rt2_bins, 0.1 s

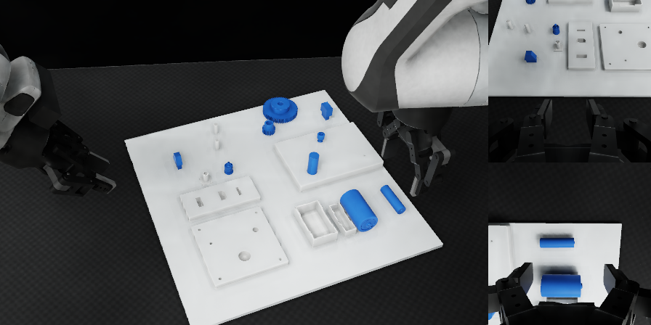R 434 -259 105, 0 -1 -100, -95 -30 0, 68. L 444 168 108, 20 -61 -76, -95 -31 1, 34. Camera -119 -2 700, 70 -4 -72, -5 -100 0

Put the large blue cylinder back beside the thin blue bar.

0 128 122 132 128 128 128 50 128 128 128 128 128 128 152
